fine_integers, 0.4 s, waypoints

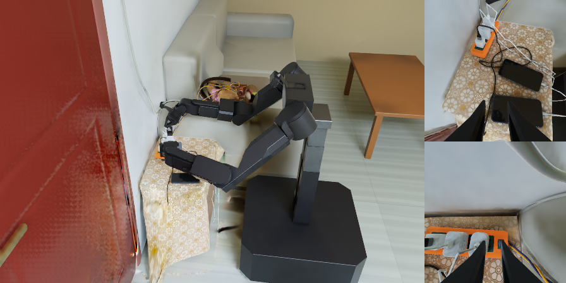R 665 -244 125, 62 -1 -78, -2 -100 0, 19. L 558 83 186, 19 -74 -65, -97 -25 0, 26. Camera 162 1500 1239, 11 -82 -56, -99 -14 0
66457,-24412,12483,29643,-264,10347,1867,55817,8295,18575,19479,-15040,9055,2600

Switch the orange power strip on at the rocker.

65035,-25159,17483,29552,122,10736,5050,55829,8315,18572,19483,-15032,9056,2680
